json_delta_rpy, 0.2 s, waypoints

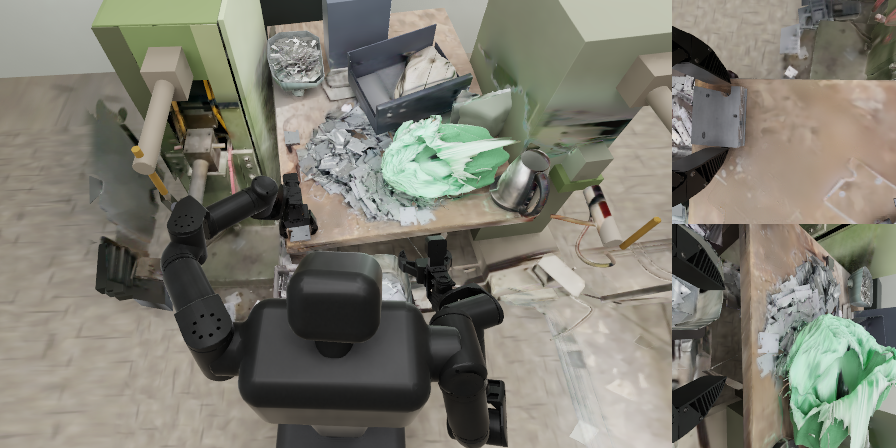R 371 -226 132, 81 13 -57, 16 -99 0, 94. L 483 147 4, 0 0 -100, 19 -98 0, 75. Camera -185 -23 1219, 51 3 -86, 3 -100 -2

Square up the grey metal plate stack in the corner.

{"left": {"position": {"x": 1.8, "y": 1.3, "z": 12.5}, "rotation": {"roll": -0.1, "pitch": -0.5, "yaw": 5.4}, "grip": 0.85}}
